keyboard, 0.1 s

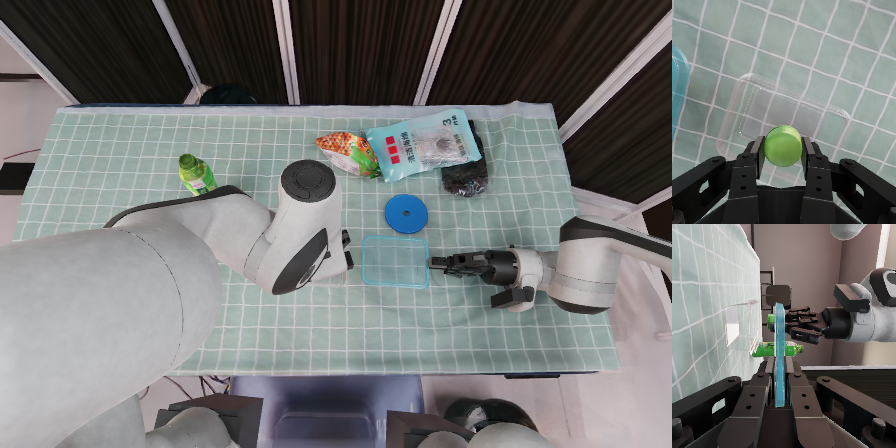R 224 728 202, -100 -4 6, 4 -100 0, 8. L -27 726 214, 0 100 -1, -95 0 -31, 32. Camera 831, 2 93 37, 100 -2 0

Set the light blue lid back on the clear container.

R> x8 L> x32
